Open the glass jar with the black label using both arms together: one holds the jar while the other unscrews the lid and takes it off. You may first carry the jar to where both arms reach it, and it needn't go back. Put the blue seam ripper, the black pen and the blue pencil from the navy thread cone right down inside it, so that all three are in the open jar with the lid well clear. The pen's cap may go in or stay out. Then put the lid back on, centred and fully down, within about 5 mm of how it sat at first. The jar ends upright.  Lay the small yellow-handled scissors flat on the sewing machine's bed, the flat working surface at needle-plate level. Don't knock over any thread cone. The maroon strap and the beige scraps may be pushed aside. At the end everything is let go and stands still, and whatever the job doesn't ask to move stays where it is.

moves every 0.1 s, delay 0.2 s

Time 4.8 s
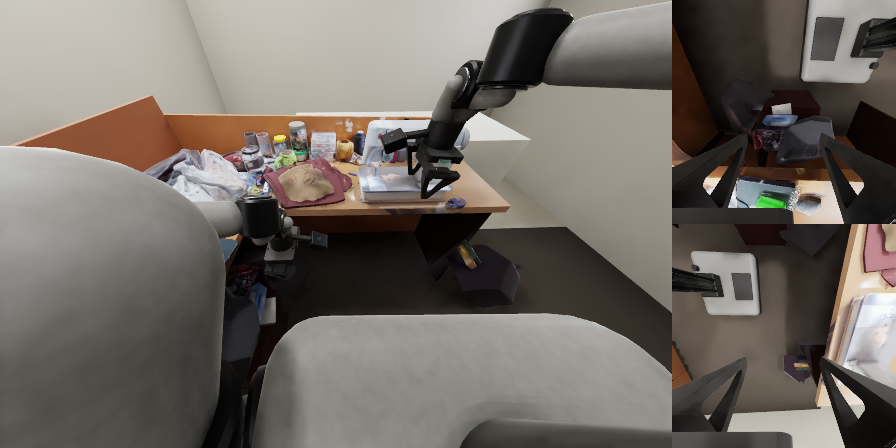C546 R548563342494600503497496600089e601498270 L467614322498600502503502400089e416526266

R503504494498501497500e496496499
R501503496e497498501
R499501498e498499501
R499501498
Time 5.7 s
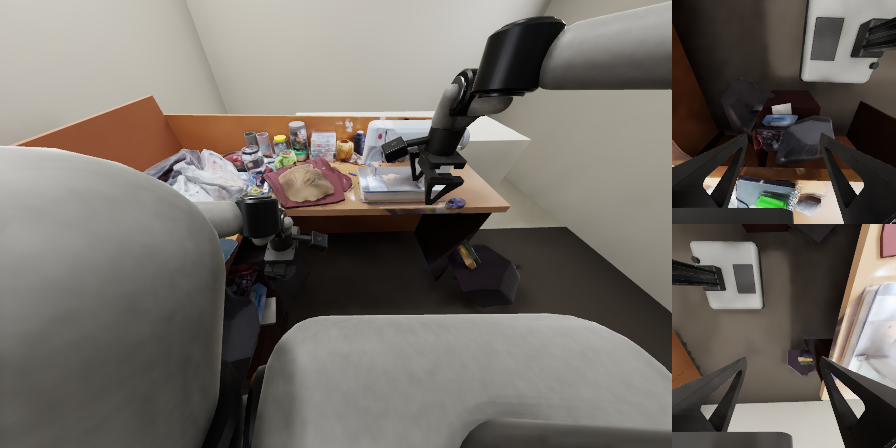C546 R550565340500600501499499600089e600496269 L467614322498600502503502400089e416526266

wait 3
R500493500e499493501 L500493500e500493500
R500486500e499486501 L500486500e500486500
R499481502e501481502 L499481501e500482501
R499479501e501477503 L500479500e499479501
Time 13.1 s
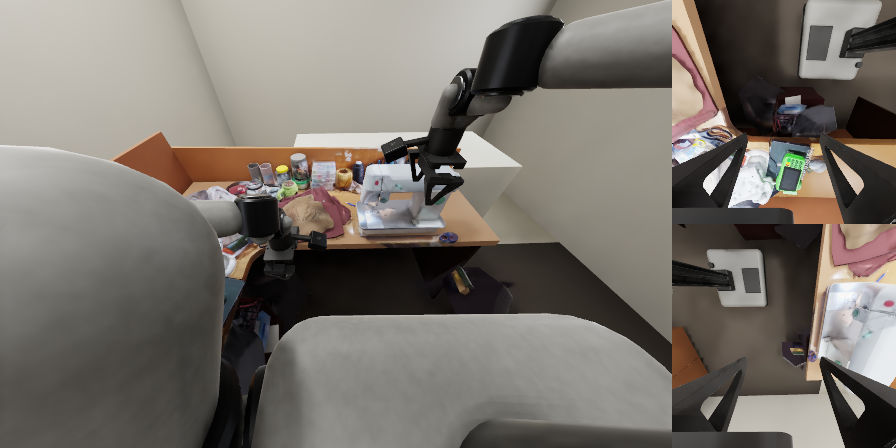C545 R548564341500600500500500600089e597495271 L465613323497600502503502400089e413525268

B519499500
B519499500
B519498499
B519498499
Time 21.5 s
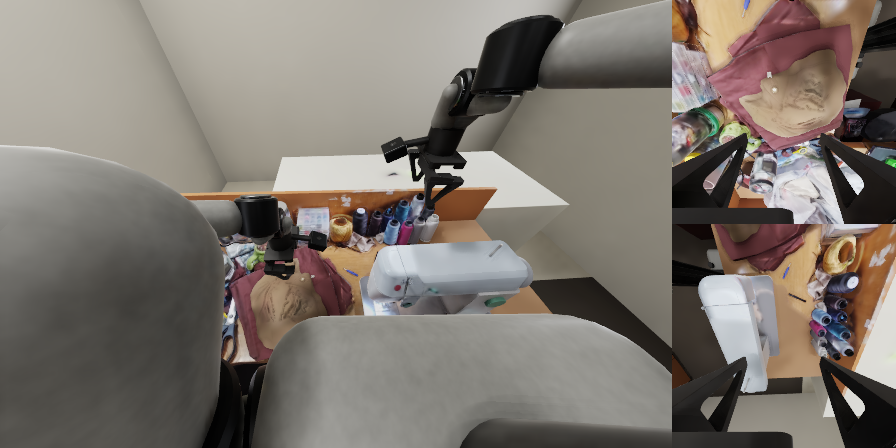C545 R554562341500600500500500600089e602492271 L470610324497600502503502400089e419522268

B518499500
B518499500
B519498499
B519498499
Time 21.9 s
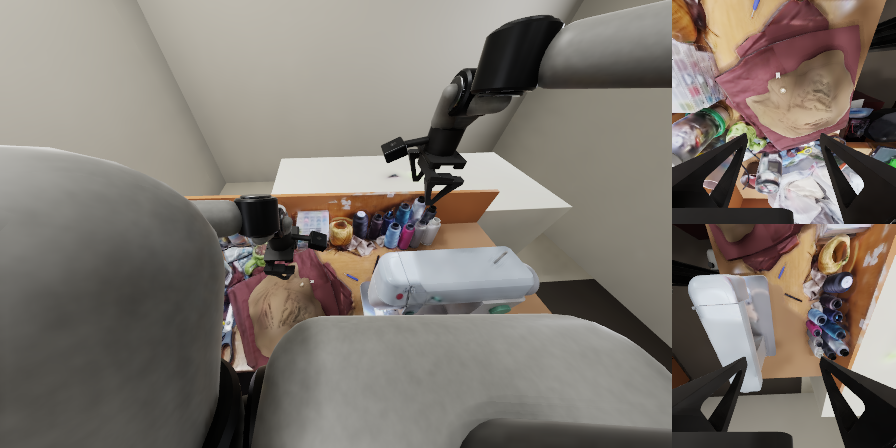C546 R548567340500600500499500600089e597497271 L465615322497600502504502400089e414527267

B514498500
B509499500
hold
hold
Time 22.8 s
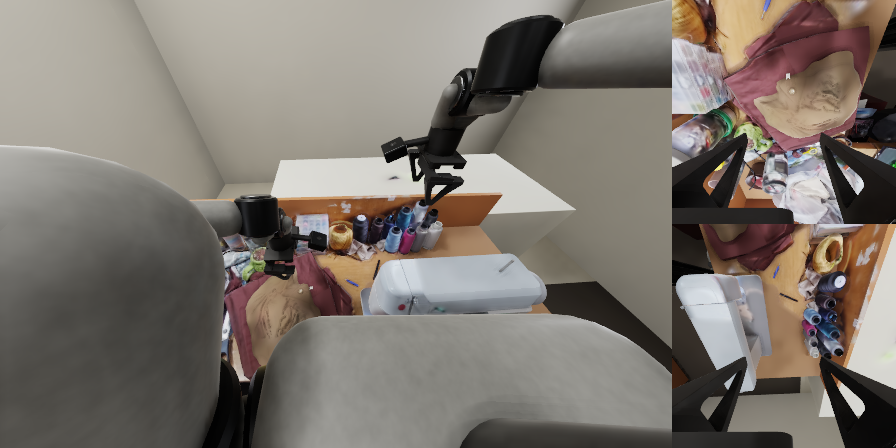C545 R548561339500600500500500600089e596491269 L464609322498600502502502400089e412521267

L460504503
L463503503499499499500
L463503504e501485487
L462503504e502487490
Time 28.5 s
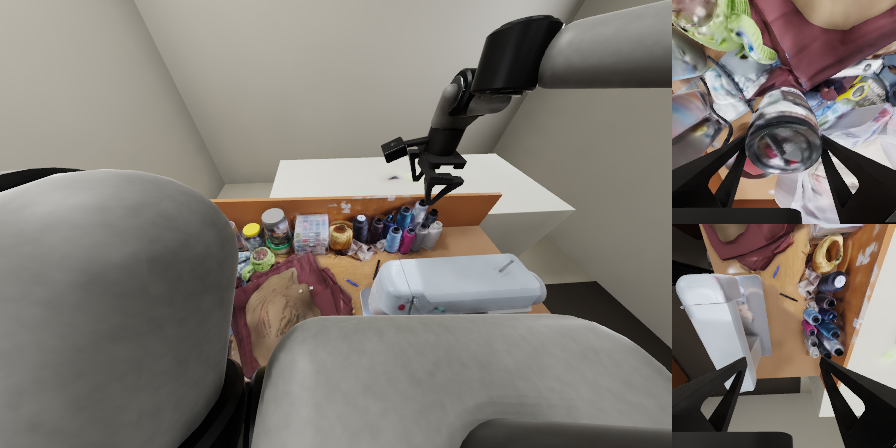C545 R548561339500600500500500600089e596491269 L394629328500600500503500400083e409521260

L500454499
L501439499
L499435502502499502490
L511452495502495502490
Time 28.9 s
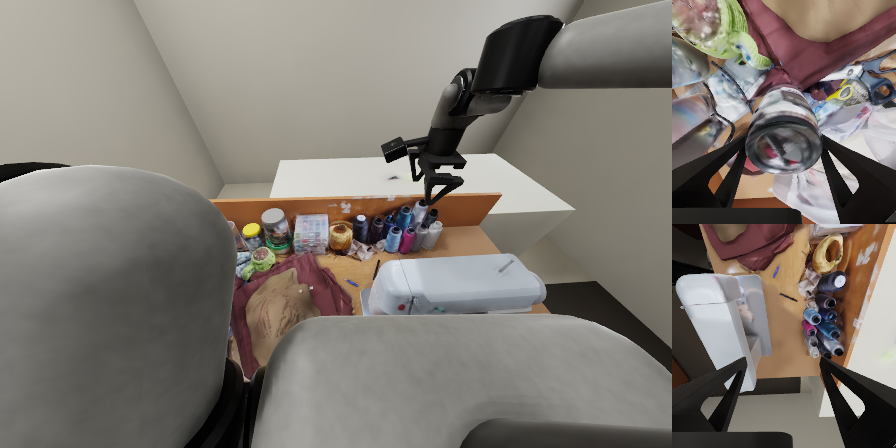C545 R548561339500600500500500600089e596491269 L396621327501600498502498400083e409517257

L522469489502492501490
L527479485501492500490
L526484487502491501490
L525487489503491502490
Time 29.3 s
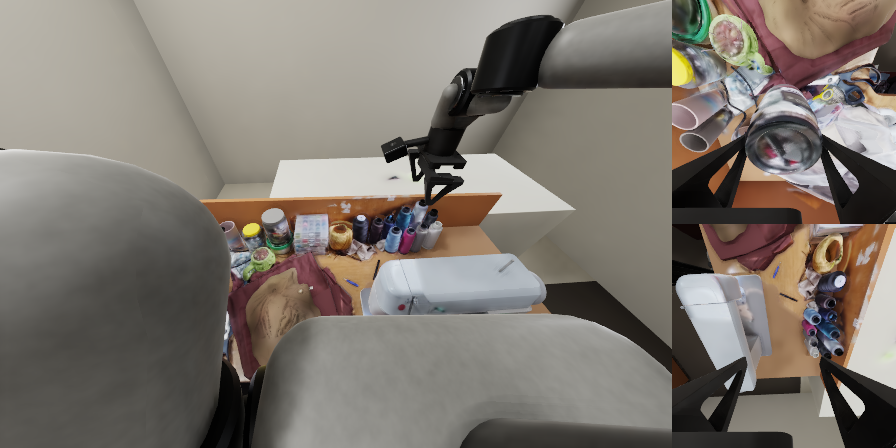C545 R548561339500600500500500600089e596491269 L403606323500600498509498400083e411507248

L528493488503492501490
L530494487503492500490
L530494487503491501490
L529493488503491501490
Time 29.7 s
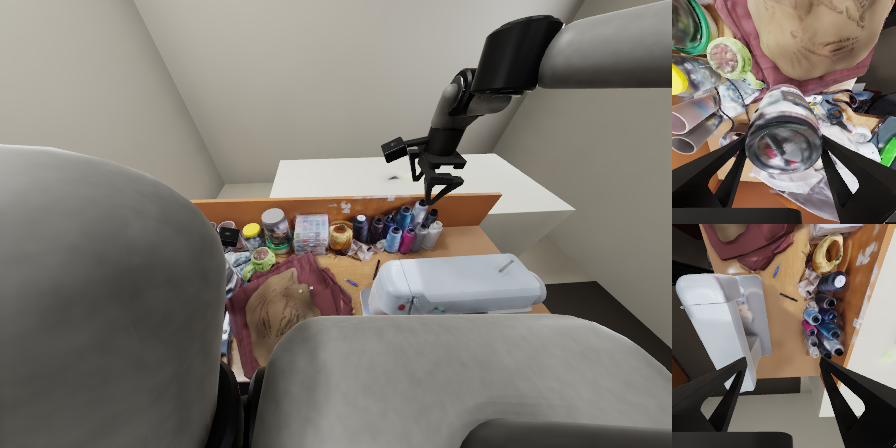C545 R548561339500600500500500600089e596491269 L415605317500600499521499402083e412503243

L530494487502492501490
L529495487502492501490
L530495487503492501490
L531495487503493501490
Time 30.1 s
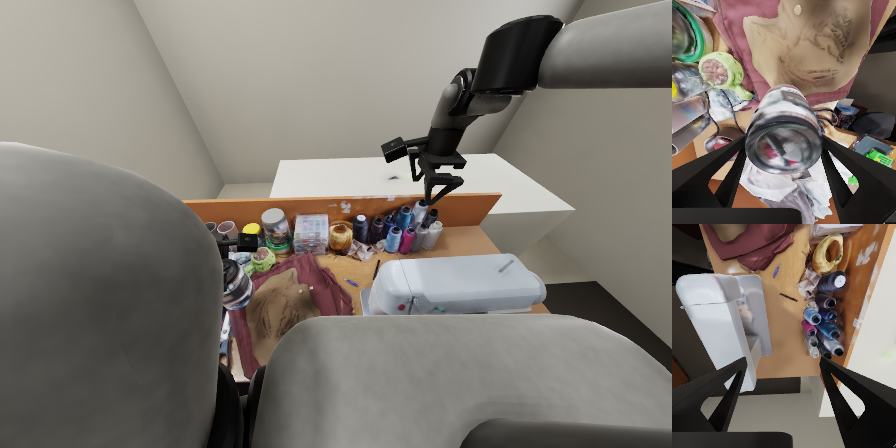C545 R548561339500600500500500600089e596491269 L428604310499600500533500406083e413503241

L532496487502493500490
L532496488502493500490
L532497487502492501490
L532498487502492501490
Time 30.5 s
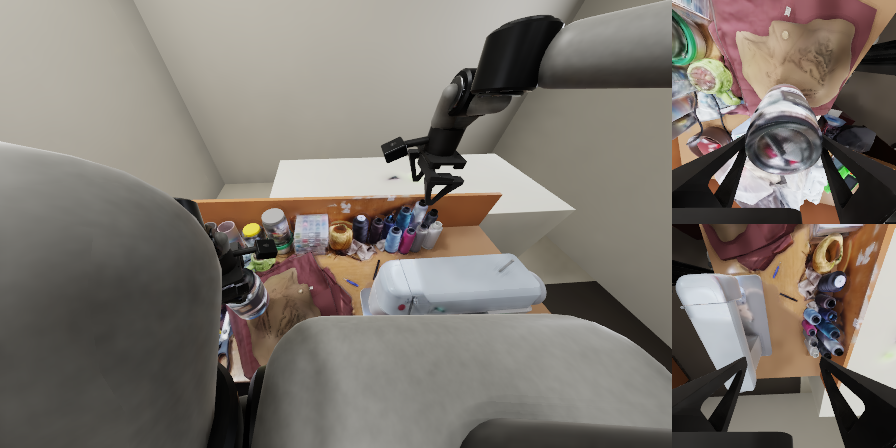C545 R548561339500600500500500600089e596491269 L440604303499600502545502410083e413504242

L529498488502494500490
L520499491501496500490e504498512
L512505495e505498512
L506505504503499502490
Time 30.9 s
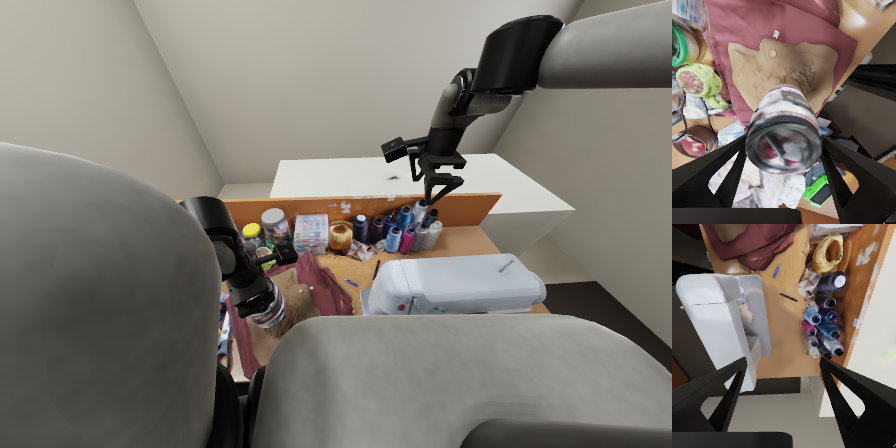C545 R548561339500600500500500600089e596491269 L452604298498600503553504416083e412507247

L506503511506500501490
L507506500
L506506498500499500490
L504505499e505496509
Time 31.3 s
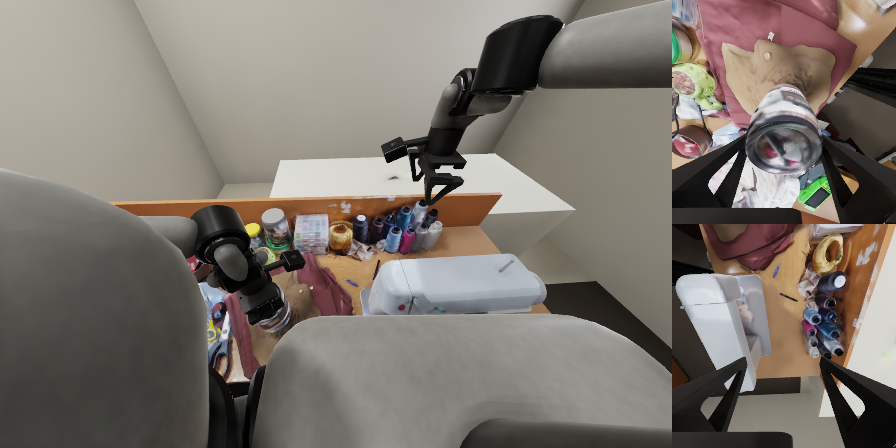C545 R548561339500600500500500600089e596491269 L456608296497600504556504417083e413508252

L503504500e506494507
L502500504
L502500505
L503502501501499500490
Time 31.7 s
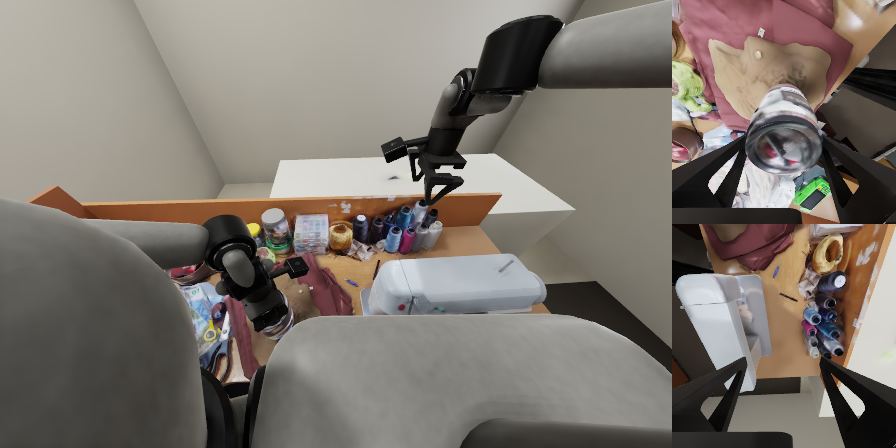C545 R548561339500600500500500600089e596491269 L457611294497600502557503418083e414508255

L502502500
hold
Le503494501
Le503494501
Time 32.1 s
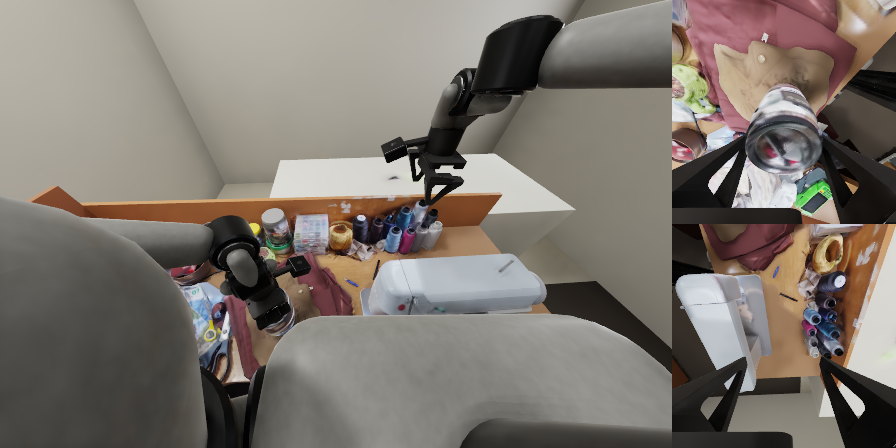C545 R548561339500600500500500600089e596491269 L458612295497600503557505418083e414509257

L501498500
hold
hold
L501498500
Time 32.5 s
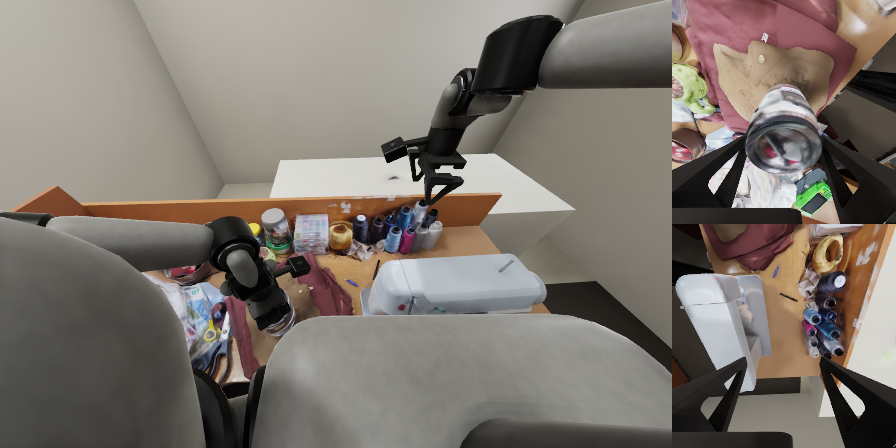C545 R548561339500600500500500600089e596491269 L458612295497600503557505418083e415508257

hold
hold
hold
hold
L500501500
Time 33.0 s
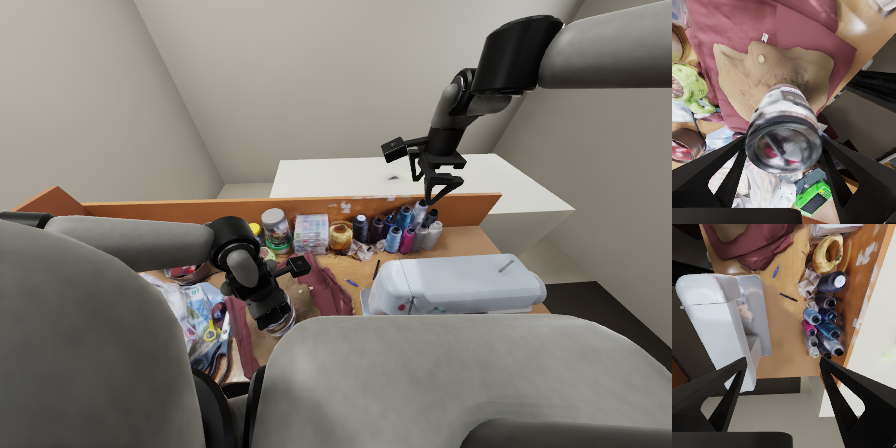C545 R548561339500600500500500600089e596491269 L458612295497600504557505418083e415508257

L500503500
L500505500
L500504501
L500500500
L500500500
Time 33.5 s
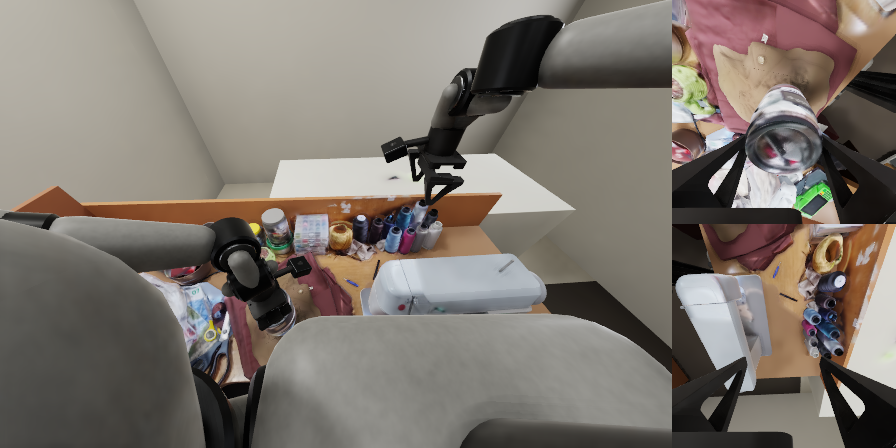C545 R548561339500600500500500600089e596491269 L458613295497600504557505418083e415508258

hold
hold
L500500500500500500514
L500500500500500500508
L500500500500500500507
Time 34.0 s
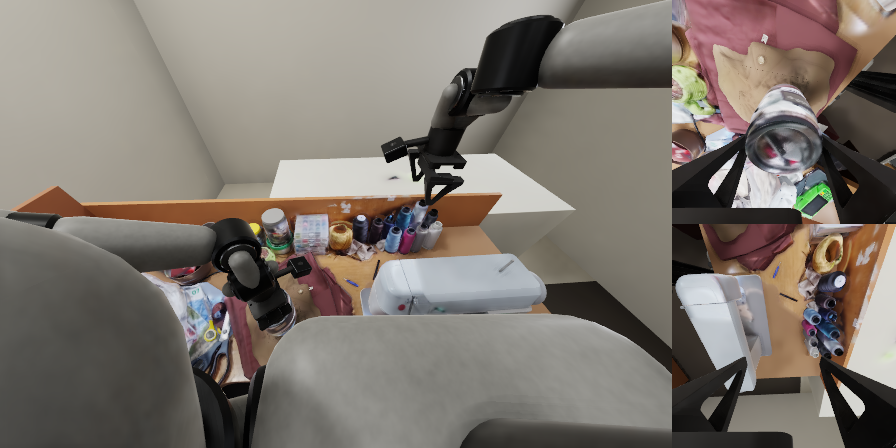C545 R548561339500600500500500600089e596491269 L458613295497600504557505418083e415508258

hold
L499499500
L499499500
hold
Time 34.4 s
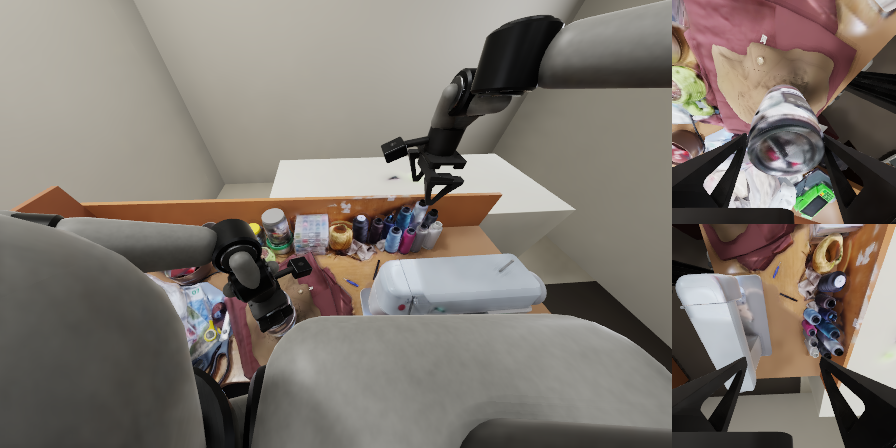C545 R548561339500600500500500600089e596491269 L459613295497600504557505418089e415508256

L493494496504500493500
L488489492507500486500
L482485489508499484500
L484486493509499483500
L485492493510498483500
L485498493510498484500
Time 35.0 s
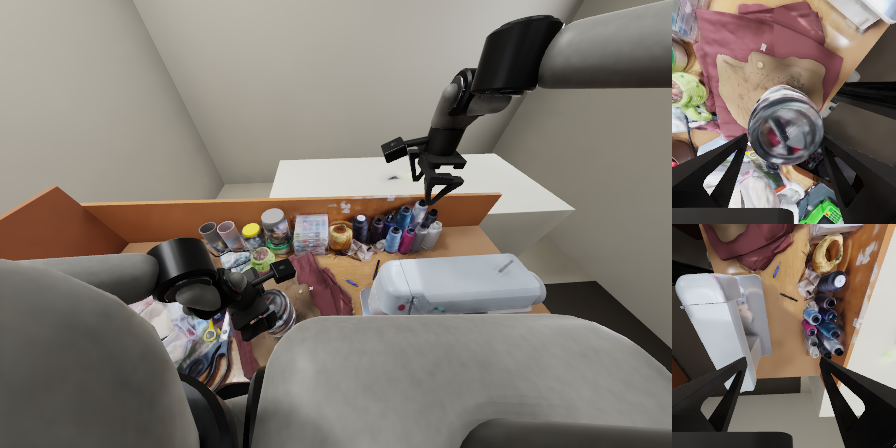C545 R548561339500600500500500600089e596491269 L455611292517598512556501417089e416503236

L487504492510499485500
L489507493510500485500
L490510491510500485500
L491512490509500485500
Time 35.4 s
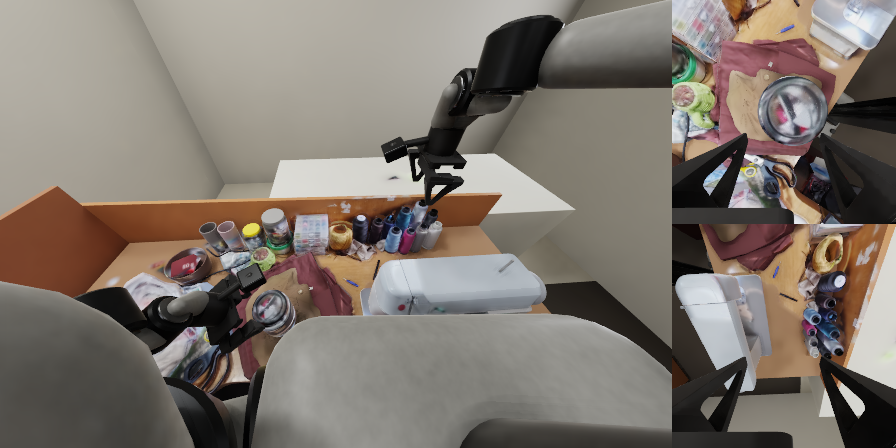C545 R548561339500600500500500600089e596491269 L450610291539588529557501418089e420502219

L494512492509500484500e485504542
L495512494509500484500e482512552
L497515490509500483500
L497519484507500483500
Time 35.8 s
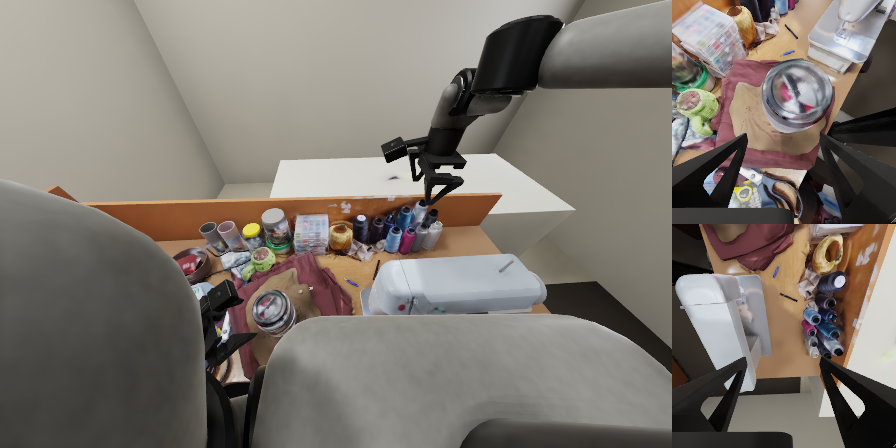C545 R548561339500600500500500600089e596491269 L445614290556571542557503418089e417504229

L500515492508501484500
L503514496509501484500
L504514499510501483500
L506516497509502483500
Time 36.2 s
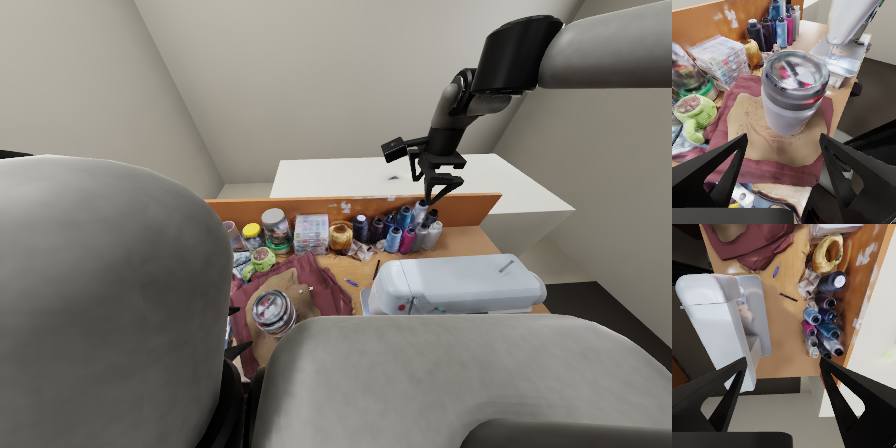C545 R548561339500600500500500600089e596491269 L442619287570550551558502419089e411518248

L508511495504502490500
L508509496504501491500
L505506501506500490500
L506509500506501490500e500533496
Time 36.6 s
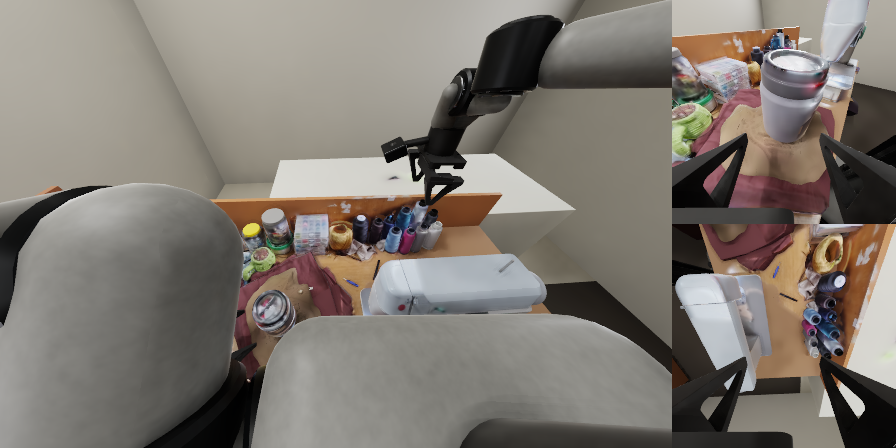C545 R548561339500600500500500600089e596491269 L444624287578531555557500418089e410535258

L508504497503501493500e498517491
L504504493501501495500
L502504493501501495500
L502504502504500494500
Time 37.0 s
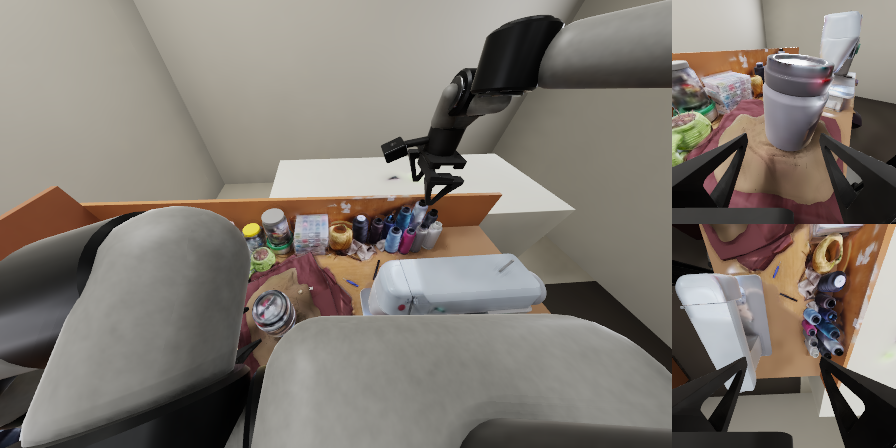C545 R548561339500600500500500600089e596491269 L445627288581516557557501418089e410548257

L506503498504500493500
L504507488501501494500
L503506487499501496500
L502502492
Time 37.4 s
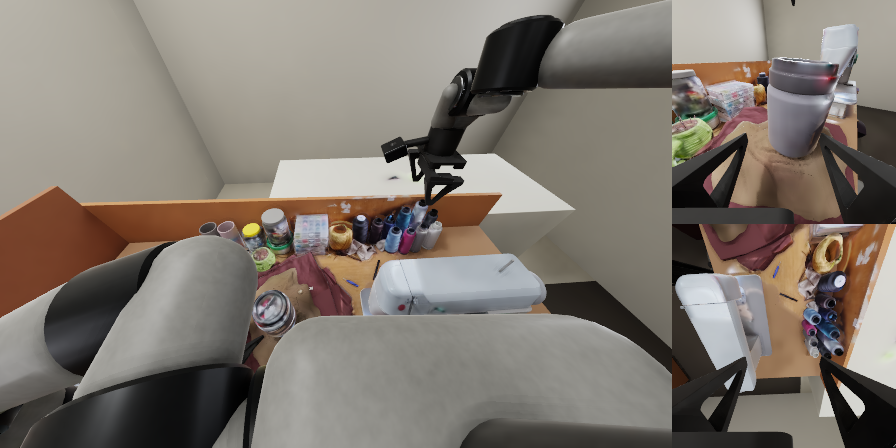C545 R548561339500600500500500600089e596491269 L446628291581505558558503418089e409554251

L502499496
L500497501
L501496501
L501496501
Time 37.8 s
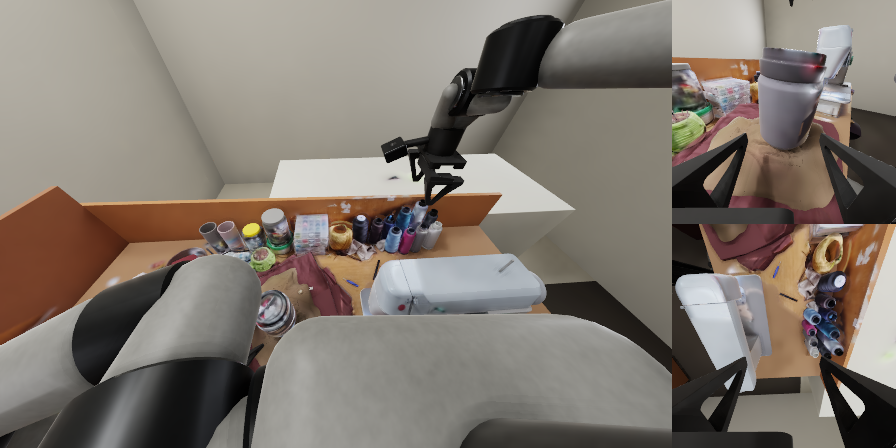C545 R548561339500600500500500600089e596491269 L446630288581504558558500418089e408557247

L501497501
hold
hold
L508499503507501499500
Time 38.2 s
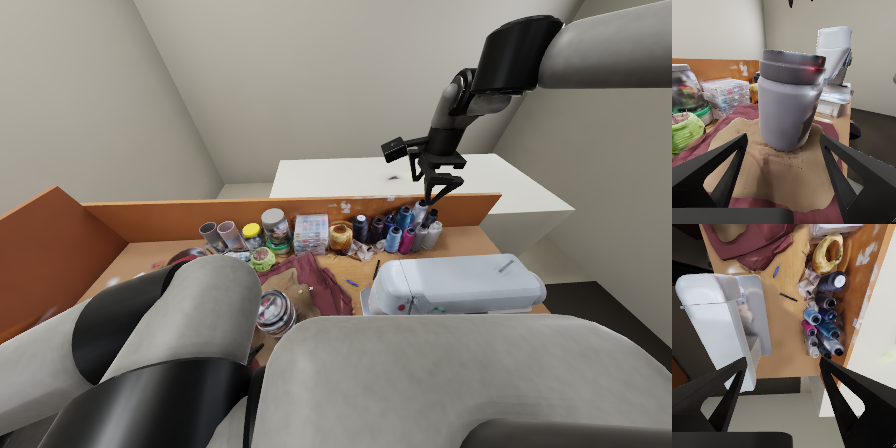C545 R548561339500600500500500600089e596491269 L446629288582504558558500418089e408557247

L517499507514501499500
L521501505508500498500
L522504500
L513502506
L509500508
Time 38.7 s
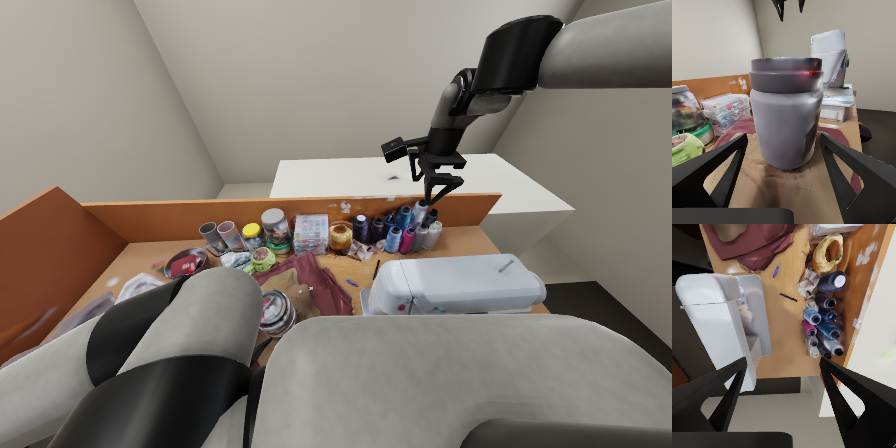C545 R548561339500600500500500600089e596491269 L452629291583495556556510418089e409561245

L508500507
L508499506
L506499506
L504500504
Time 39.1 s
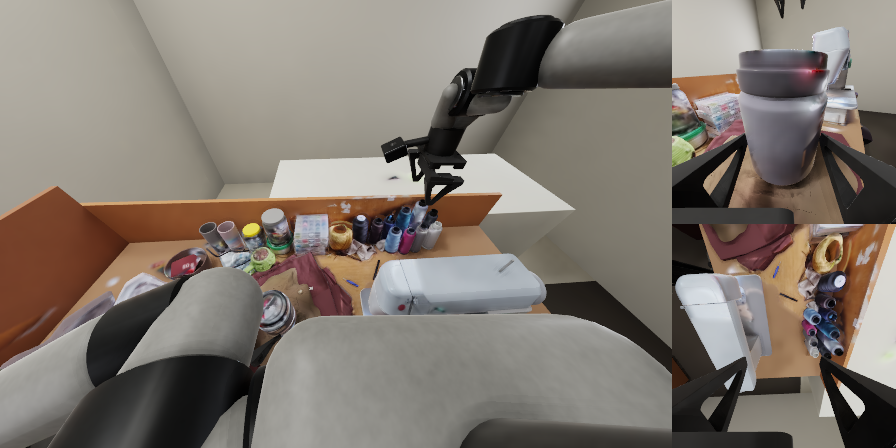C545 R548561339500600500500500600089e596491269 L456629293583496556556509418089e409562245

L503500503e499499494
L504500503e499500494
L505502501
L505503500
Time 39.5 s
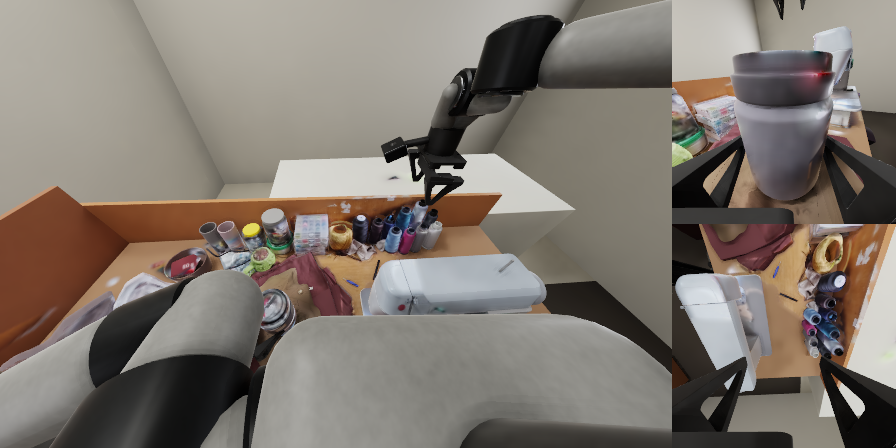C545 R548561339500600500500500600089e596491269 L458628296583494556556511418089e409562244

L504501501
L502501500
hold
hold
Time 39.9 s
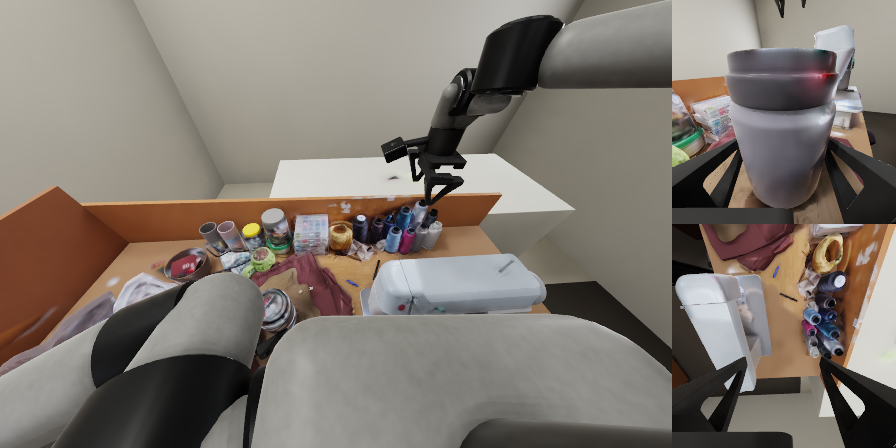C545 R548561339500600500500500600089e596491269 L459628296583495556556510418089e408562244

hold
L500501499499499501460
L500501500500499501460
L501500499500500500460
L500500499500500500460
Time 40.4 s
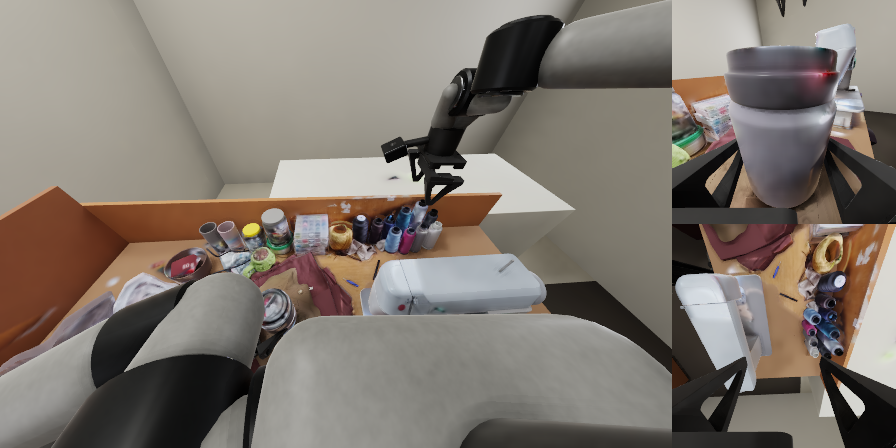C545 R548561339500600500500500600089e596491269 L459628296582495557557510418086e408562244

L500499499500500500460
R488504497500498500500 L509492509499499500490
R476508494500496500500 L517484520498497500490
R475509493499496500500 L516483520498497500490
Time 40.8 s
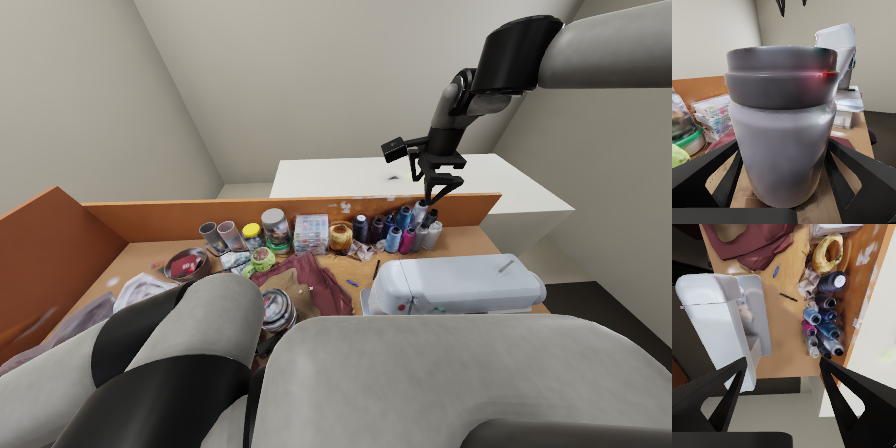C545 R548561339500600501500499600089e595491269 L460628297582496557557510419086e408561244

R477507495500496500500 L516488523500497499490
R478506496501497500500 L519495528500496499490
R475507494500496500500 L524494533500495497490
R482505496 L517492524501496497490
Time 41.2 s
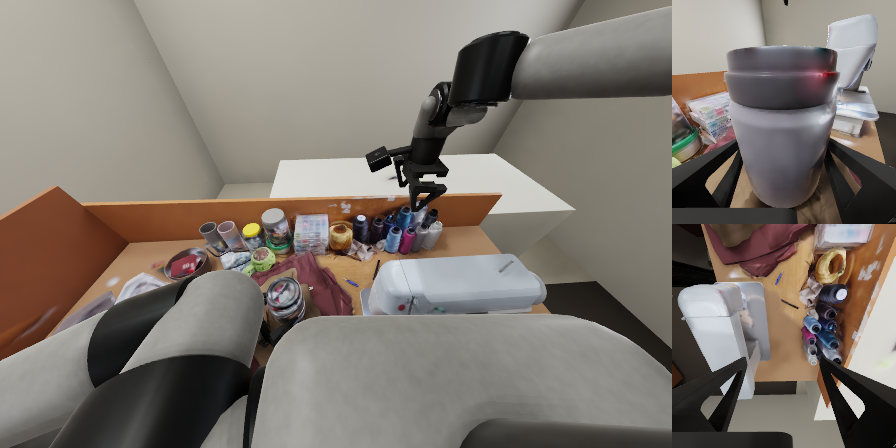C545 R539565337500600501495499600089e593492273 L467627304580501560560507420086e407559246

R483505496500498500500 L516493523500497497490
R480506496500498500500 L521495528500496498490
R474507494499496501500 L526492534501495497490
R482505495500497501500 L518490524502497497490
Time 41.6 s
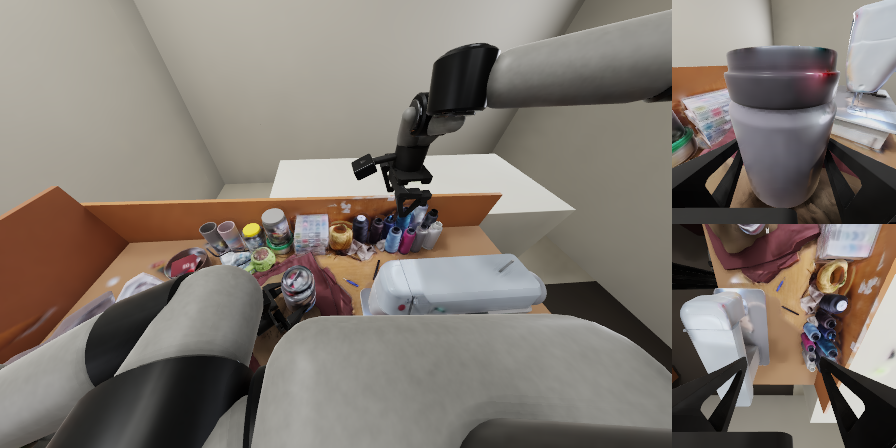C545 R533567336501600501492499600089e591493277 L472628311577502564564504423086e409562246

R483505496500497500500 L517490525502497497490
R480506495500497500500 L520492530500496498490
R475507494500496500500 L525490535501495497490
R484504496 L517487527502496497490
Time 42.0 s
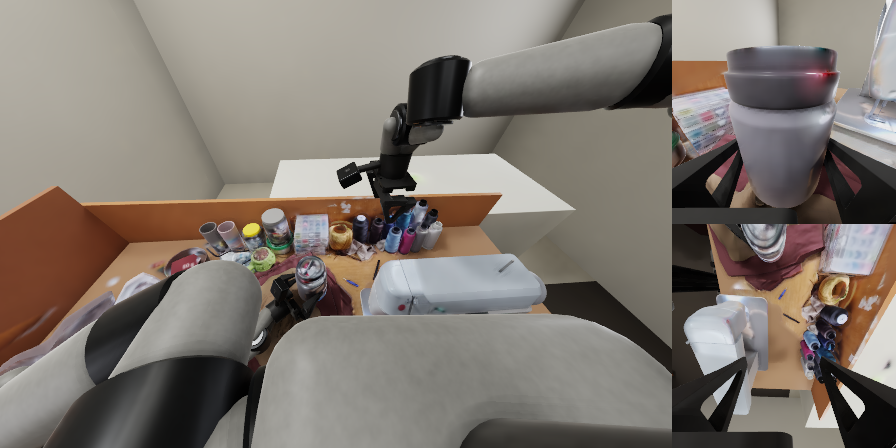C545 R525570334500600500487500599089e587495283 L482631321574504567567501426086e412568247

R478507495500496500500 L507488515503498498490
R471511495500495500500 L501488508503499498490
R476509494500496500500 L499490506503499499490
R477510495500496500500 L499490506
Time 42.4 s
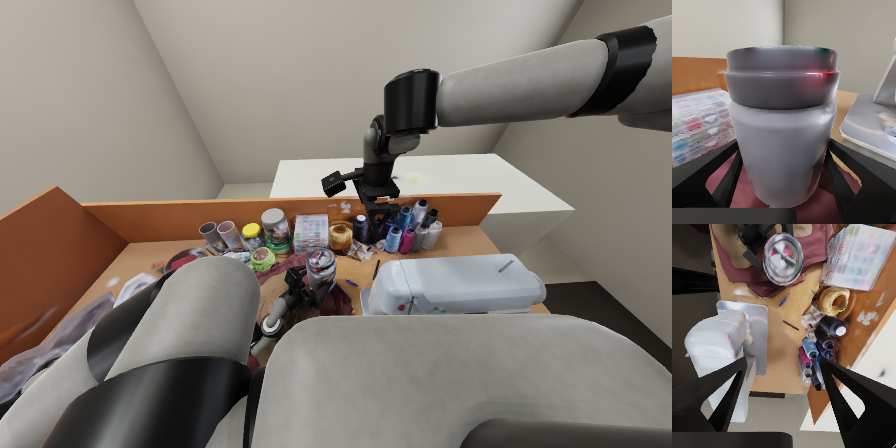C545 R516574332501600500481500598089e583497288 L488630328572503570570499428086e415573248

R474513497500495501500 L499490506
R478511496500495501500 L499490506
R480514497 L499490505
R478520500501499499500 L500492503
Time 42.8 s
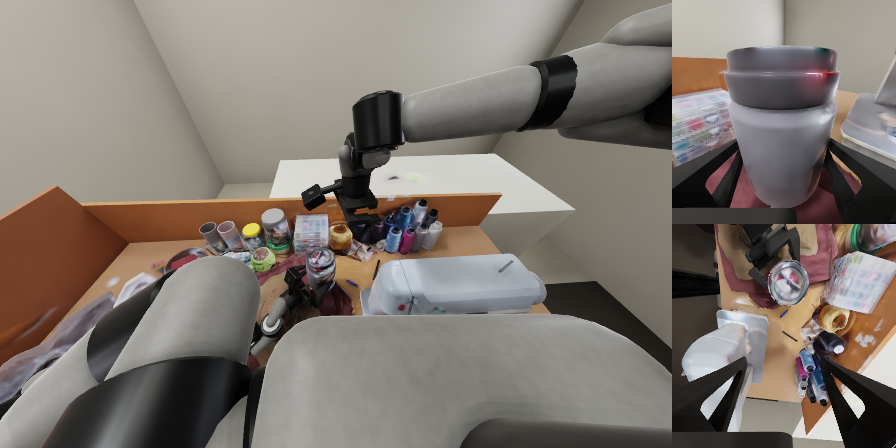C545 R506579330500600499475501597089e576501294 L487630328571503570570499429086e415573248

R481516497 L501495502
R487518498 L500497501
R492521502 L500497500
R491524500 L500498500
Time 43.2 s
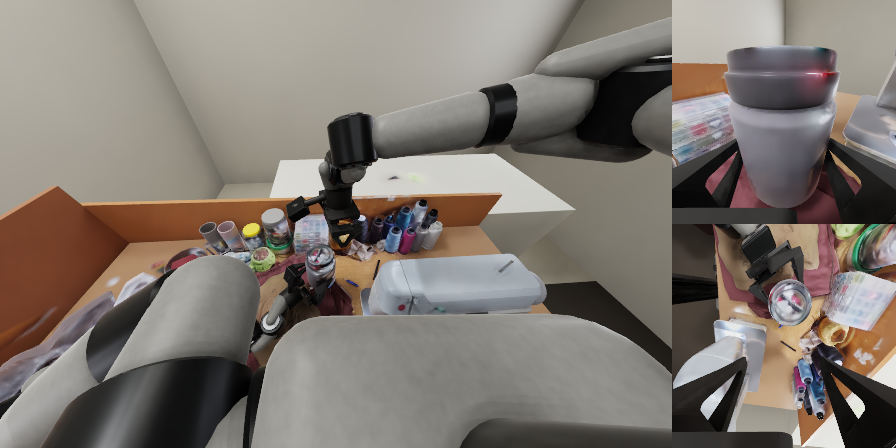C545 R499585329500600500473500596089e570506300 L487628329571501571571500429086e415573248

R494513499
R496509502
R498511502
R498512501
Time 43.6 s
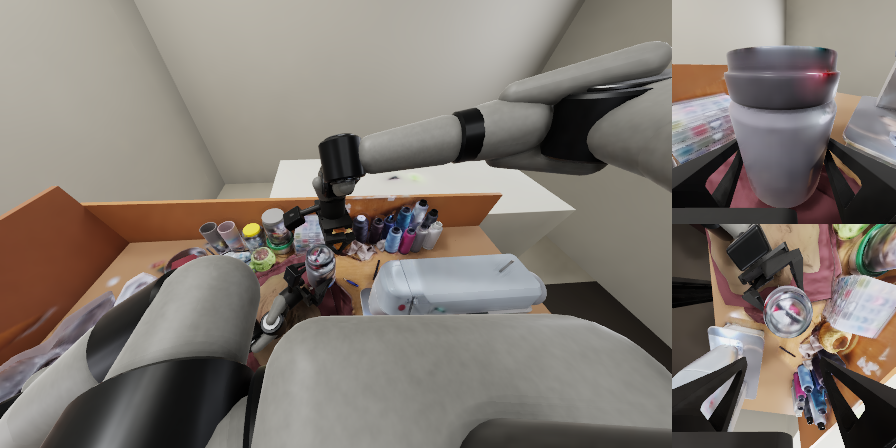C545 R495592330500600499473500596089e567512303 L487628329571501571571500429086e415573248

R498510500
R498507502
R499507501
R499506501
